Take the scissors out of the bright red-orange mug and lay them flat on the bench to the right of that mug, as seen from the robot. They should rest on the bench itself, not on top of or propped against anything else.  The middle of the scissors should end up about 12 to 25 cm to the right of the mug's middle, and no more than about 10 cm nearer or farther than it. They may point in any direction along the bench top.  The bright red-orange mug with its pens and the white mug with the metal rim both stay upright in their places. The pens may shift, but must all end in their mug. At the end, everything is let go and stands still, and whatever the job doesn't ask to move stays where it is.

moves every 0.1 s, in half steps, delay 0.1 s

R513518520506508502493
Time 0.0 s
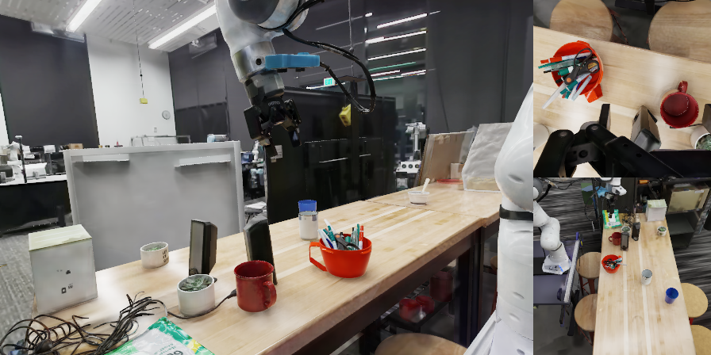C507 R512507396530595500437520425088e596432336

R526536542512516507493
R540552560518524509488
R553558570523528510494
R556554565523528510495
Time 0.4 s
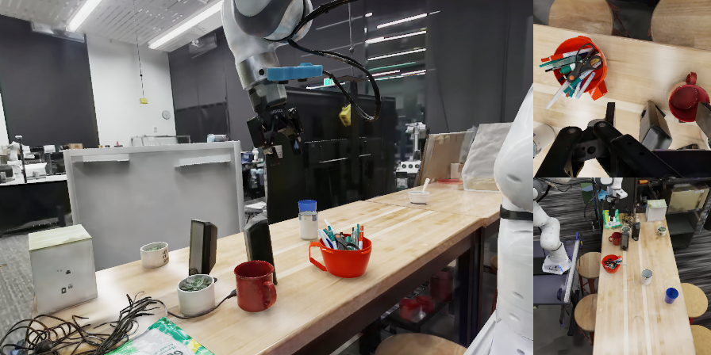C507 R514512401527596502432521430076e596432336

R557550561524528508493
R557548561526528509493
R554546558526528509500
R555548559524528511493
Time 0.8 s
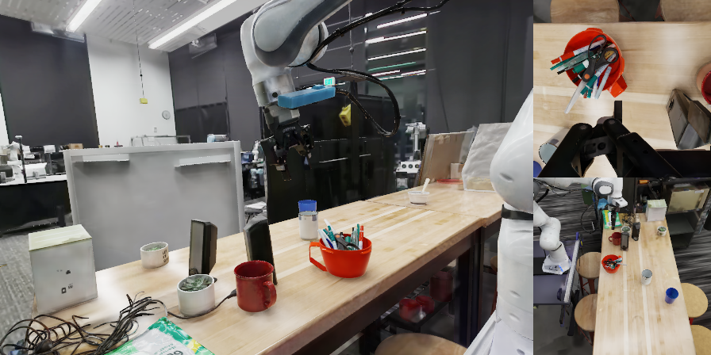C507 R520521411524597508423524441067e598432334

R557550561524528511493
R555546559523528510495
R557548561524528508493
R556548562526528509493
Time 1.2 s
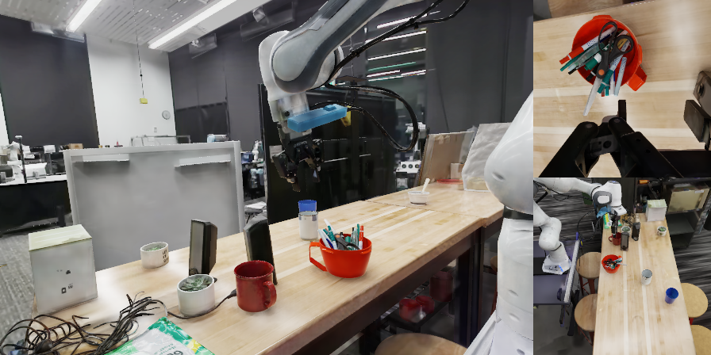C507 R526529421520597515414525455058e599432333

R553546560524526508500
R553548560524528508500
R550548560523528510500
R547546558521526508500
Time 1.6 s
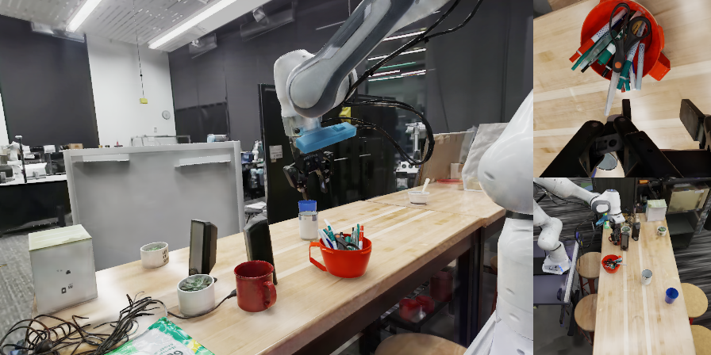C507 R533536430519596523408525469052e598432333

R536536542515520506500
R529532537514516505500
R523526532512514504500
R521522531512514504500
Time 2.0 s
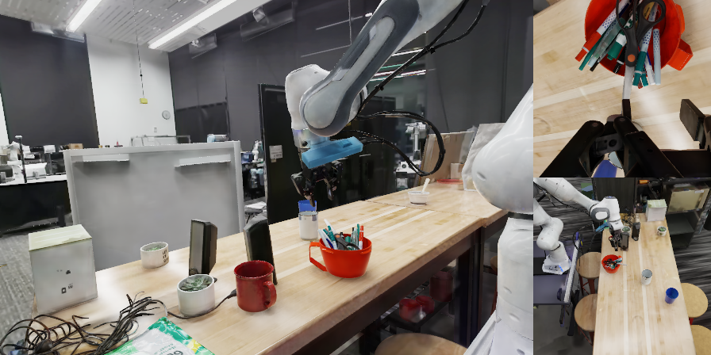C507 R537542437518594528405524480052e596432334

R521520528510512503500
R519518524509512502500
R516516522508510503500
R513514520506508502500
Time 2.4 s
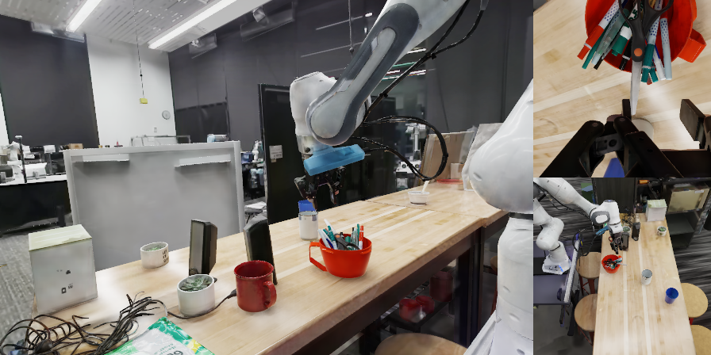C507 R540545440517593531404523486052e595432336

R514514518506508502500
R514512518507508500500
R512510514507506500500
R510508510504504501500
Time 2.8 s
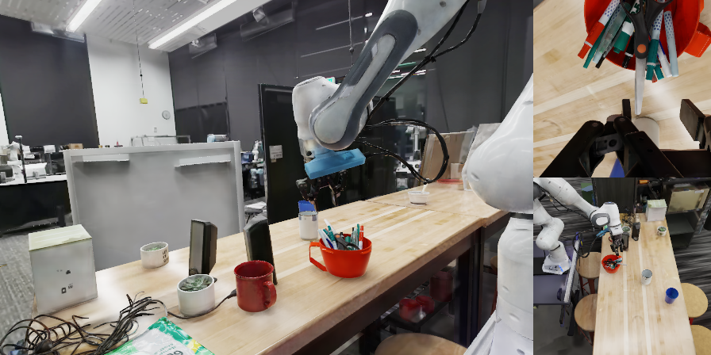C507 R541547442517593532403522489052e594432338

R505504506
R505502504
R505502504
R505500504
R505502504
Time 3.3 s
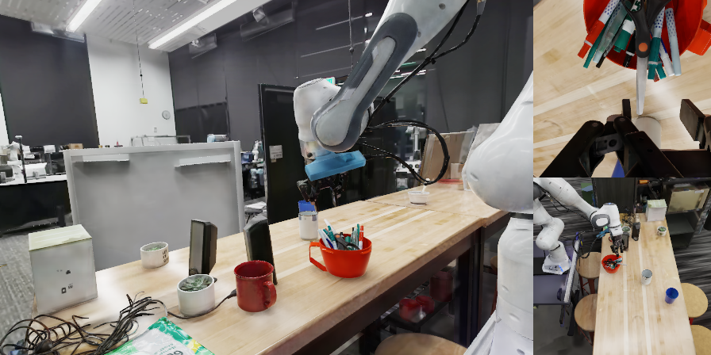C507 R542547443517593533403521490052e594432338

hold
hold
hold
hold
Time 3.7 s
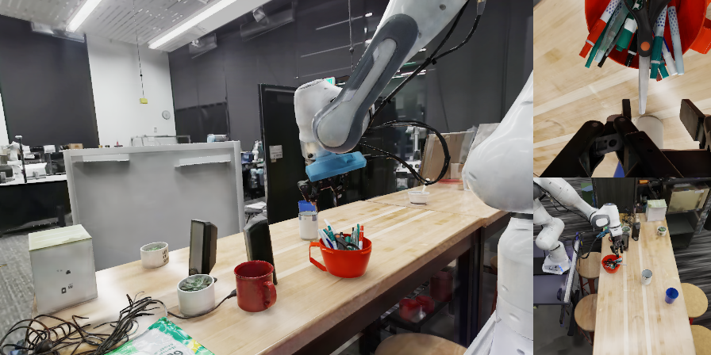C507 R542548444517593534403522491052e593432338

hold
R506522519500500500481
R511542536500498500481
R511550541500498500485
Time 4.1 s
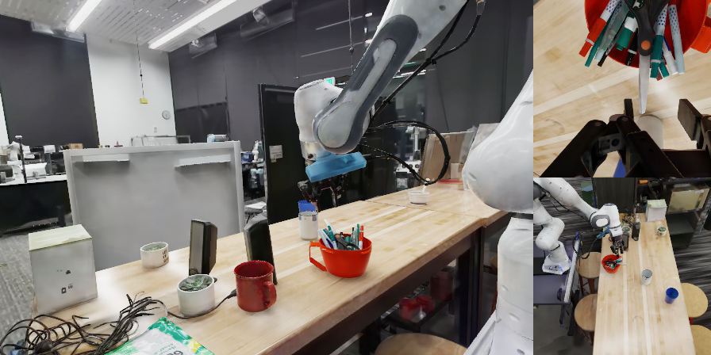C507 R543548445517592534403522491044e593432339

R510558540498498499495
R506554535
R501546531
R500536530
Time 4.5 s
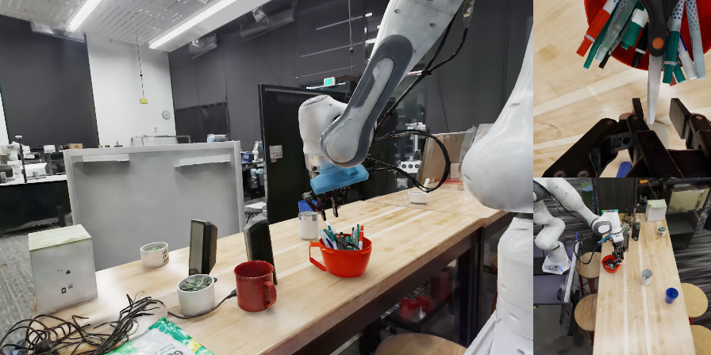C507 R545557449517592535403522490033e590432347

R498526526
R498520523
R497516520
R498516519
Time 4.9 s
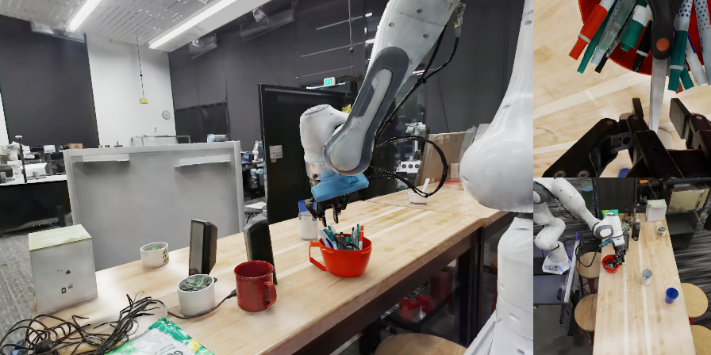C507 R546561451517592534403522489033e589432352

R500516517
R501516518
R500512517
R498506516
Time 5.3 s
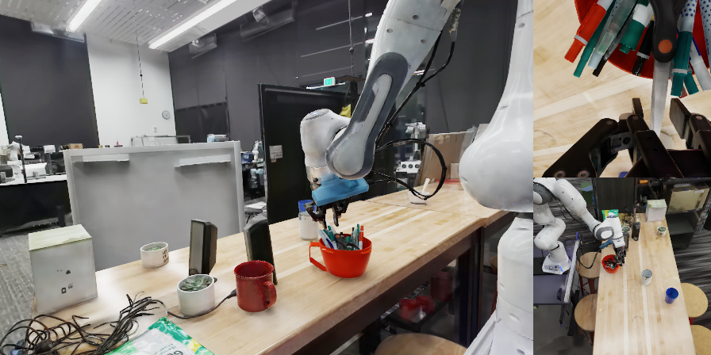C507 R546564452517592534403522489033e588433355

R496502515
R498498513
R498498513
R500498510
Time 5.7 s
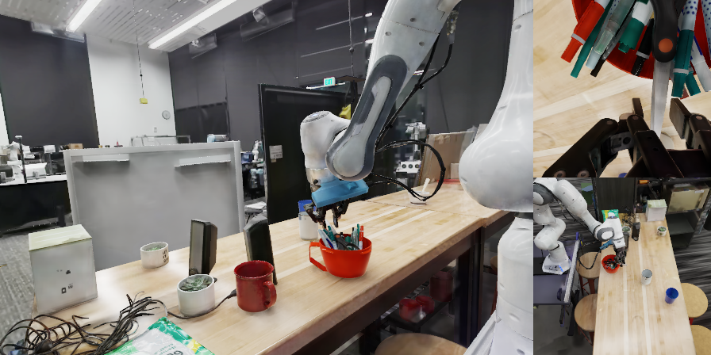C507 R546565453517592534403522489033e588433356

R501500508
R502500504
hold
hold
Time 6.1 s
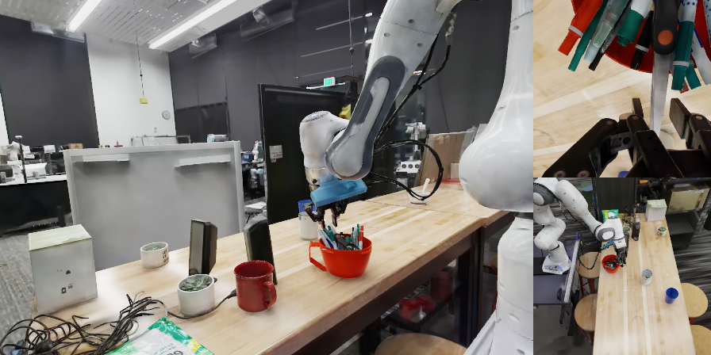C507 R546565454517592534403522490033e588433357

hold
hold
hold
hold
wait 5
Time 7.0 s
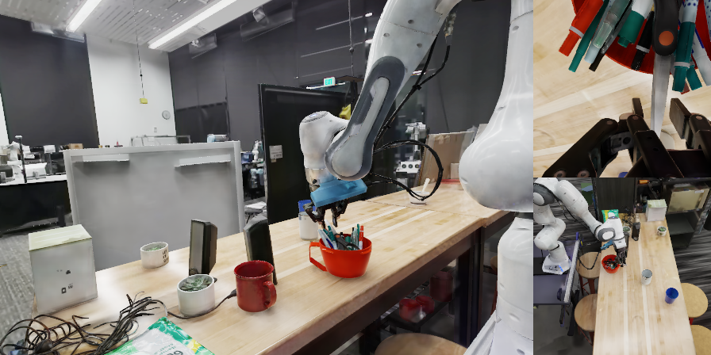C507 R546565454517592534403522490033e587433358

hold
R502498501500500500467
R500498500500500500467
R500500500500500500471
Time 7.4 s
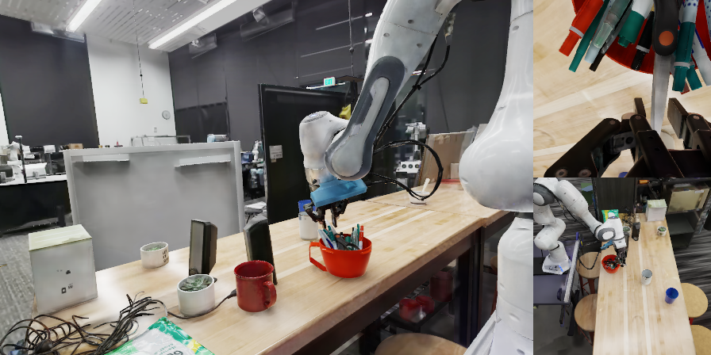C507 R546565454518592534403522490024e587433358

R501500498500500500481
R501500498500500500487
R501500498500500500487
R503492500500500500487
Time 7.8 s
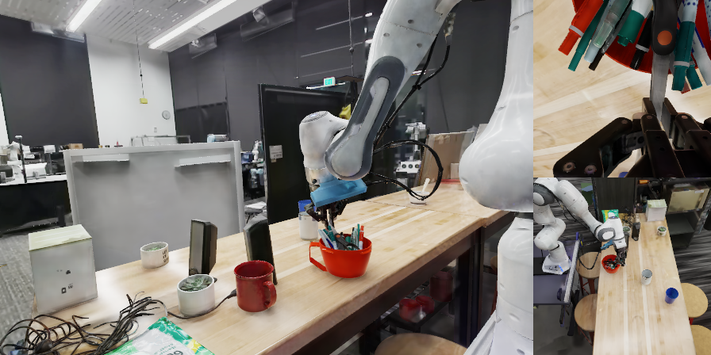C507 R546565454518592534403522490013e588433357

R502486501
R504474505494498505490
R504464508486498509490
R504456511475496514490
R505452514469494514490
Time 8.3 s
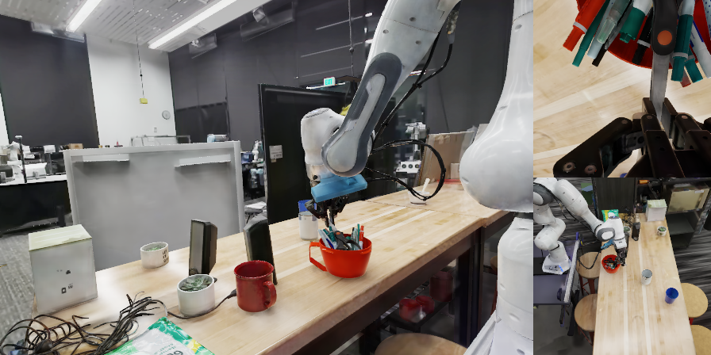C507 R546562455516594530402519490013e588433356

R503454512465492516490
R502456511464490518490
R500460510463490519490
R498460509462490521490
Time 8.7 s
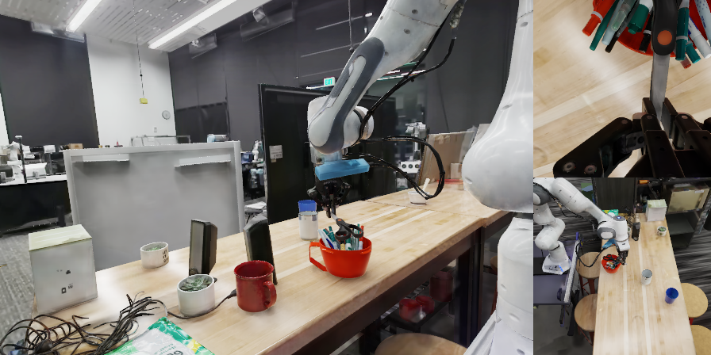C507 R548556456508599514401510486013e590433355

R496474509474492515490
R492488511484494511490
R490502510492496507490
R491510506494496505490
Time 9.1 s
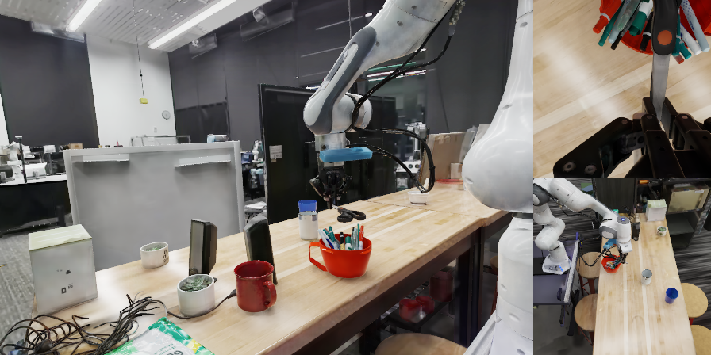C507 R549551456502600502401503483013e590433356

R492508504496496505490
R494506508496498505490
R497504508
R500502507
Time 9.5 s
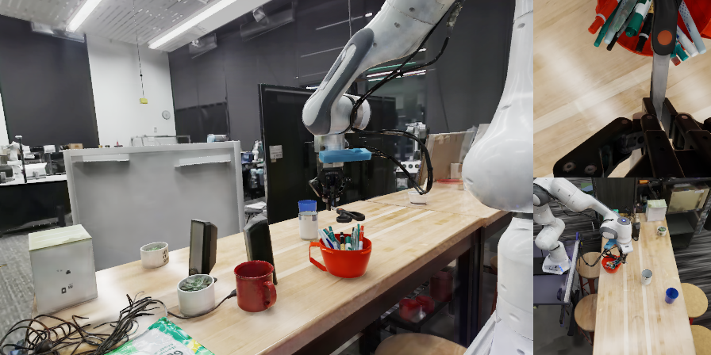C507 R548552456501600501402501482013e590433357

R499502504
R502500501
hold
hold
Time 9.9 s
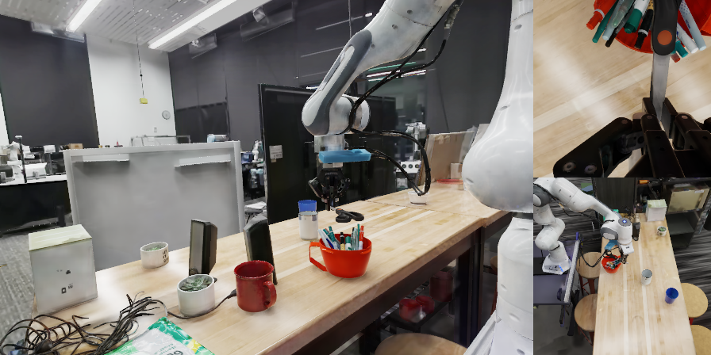C507 R547552457500600500402500482013e590433358

hold
R517484518503484500490
R531472536506470502490
R545458554508458503490
R553452563508452503490
R553450565508450503490
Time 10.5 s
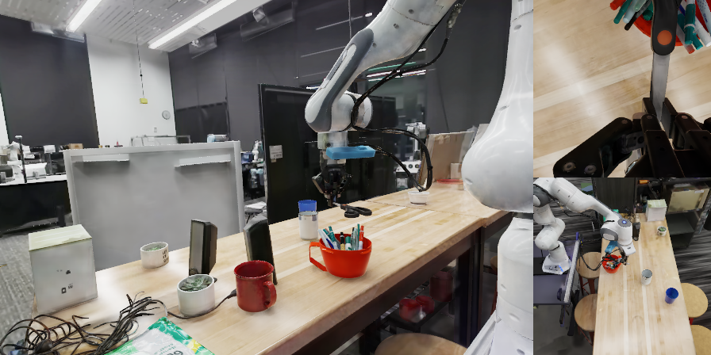C507 R551549462499600502405500468013e590433359

R550452563509448504490
R548480566508460503490
R549510567504472501490
R538526556503484500490
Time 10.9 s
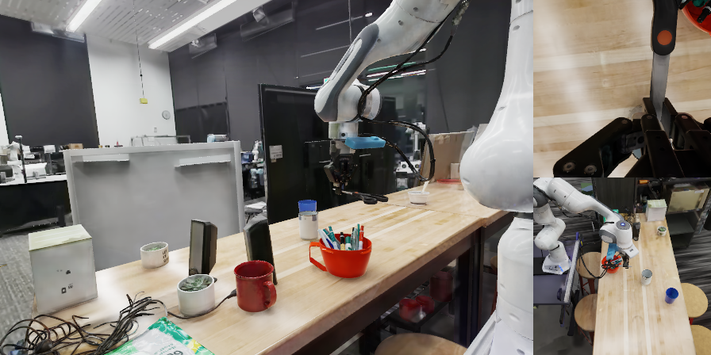C507 R560542472496600506415499447013e592433360

R521558541500490500490
R506580532
R496596525
R496576519
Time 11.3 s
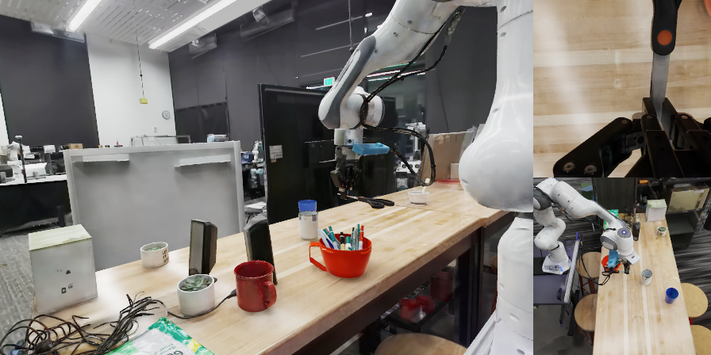C507 R564549476495600504418499442013e591435367

R496580515
R496582512
R496592509507500500490
R496572505506500499490
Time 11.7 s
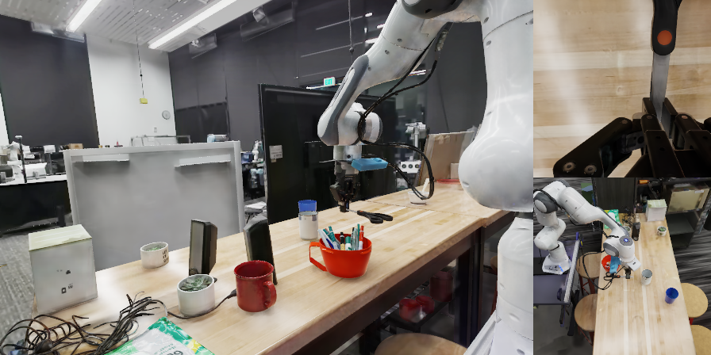C507 R564561478495600504419498442013e589438374

R496578502
R493580502
R492574501506500502490
R491578498
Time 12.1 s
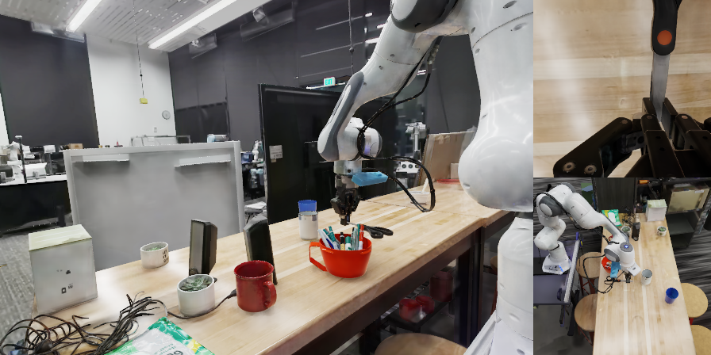C507 R565572479496600504418499442013e587441381

R493578500
R493566500
R494554498
R494536498
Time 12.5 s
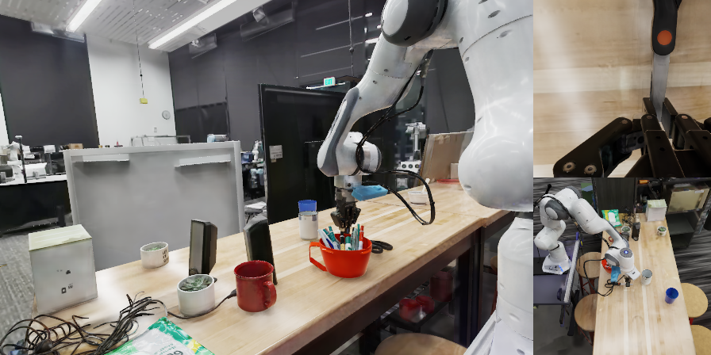C507 R564583479496600504418499442013e585445386

R494522501
R494510501507500500524
R494506501506500502524
R494504501504500501523
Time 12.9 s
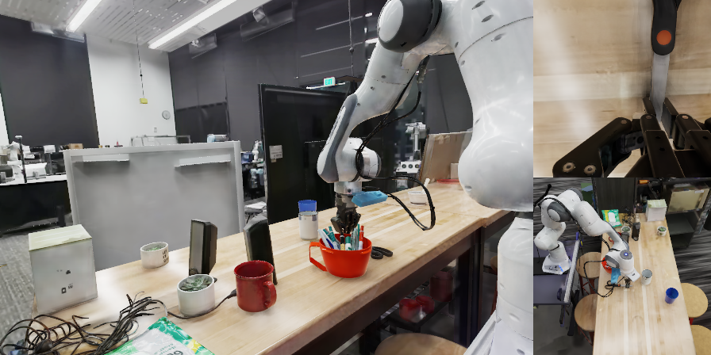C507 R564586479496600504418499442019e585446389

R494504498504500501513
R494494498
R494484498
R496450499
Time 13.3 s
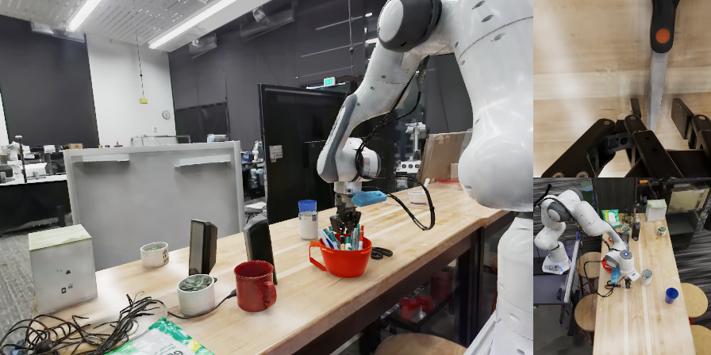C507 R564586479496600504418499442037e585446388

R497416498
R498378496503500500540
R500352490501500498540
R504346488501500498540
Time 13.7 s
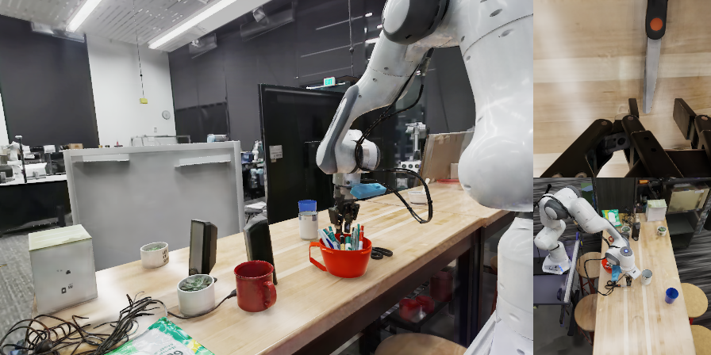C507 R563577481494600506419499442045e586443384

R508350486501502496538
R512398484501502496529
R514442485499504494519
R512480487499504494510
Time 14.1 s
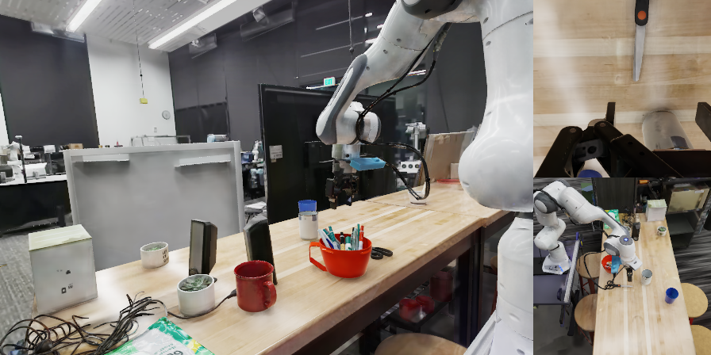C507 R562557480493600507420498440083e589438373

R514500488499506494500
R513504490499506494500
R513504490499506494500
R510504493499504494500
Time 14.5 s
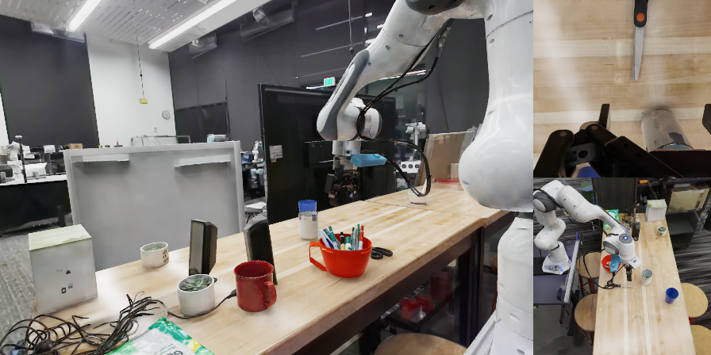C507 R563555480493600507419499441088e589437372

R505500494
R502498497
R500496497
R498496496
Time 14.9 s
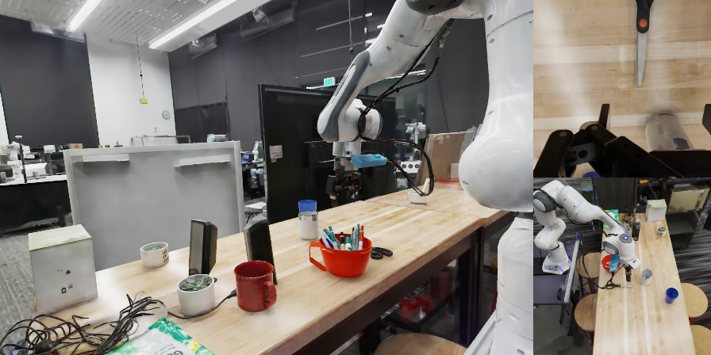C507 R564556479496600506418500442088e589437372

R498496496
R498496496
R500496497
hold
hold
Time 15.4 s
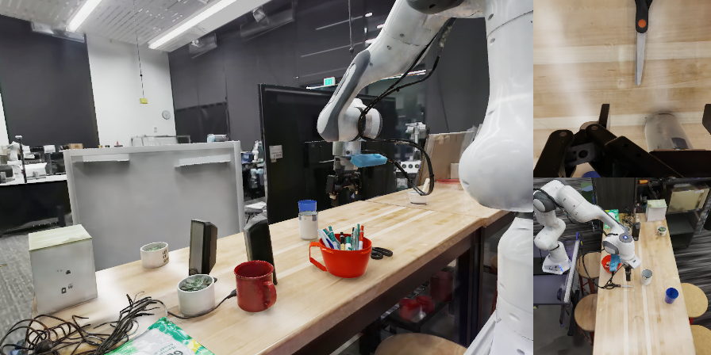C507 R563555479496600506418500442088e590437371

hold
hold
hold
hold
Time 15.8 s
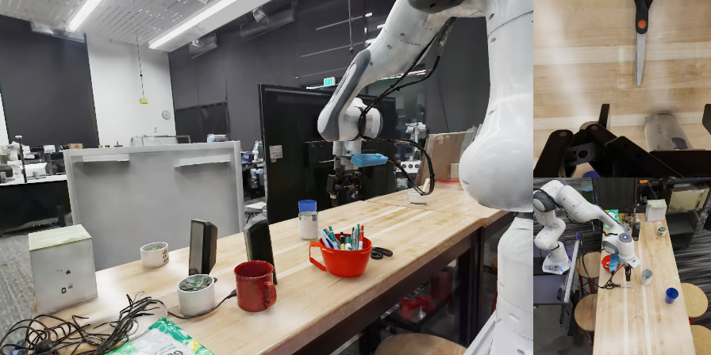C507 R564555479496600506418500442088e590437371

hold
hold
hold
hold
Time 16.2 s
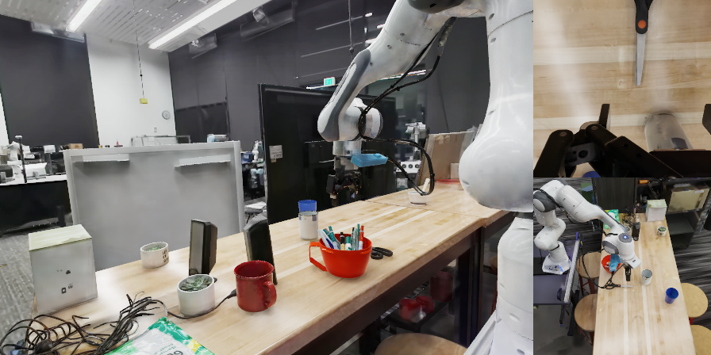C507 R564555479496600506418500442088e590437371

hold
hold
hold
hold
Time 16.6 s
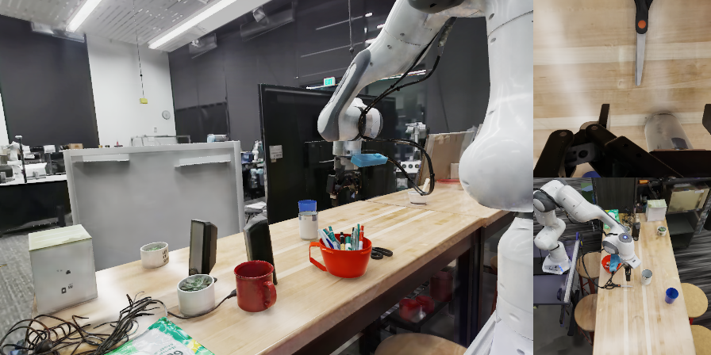C507 R564555479496600506418500442088e590437371

done
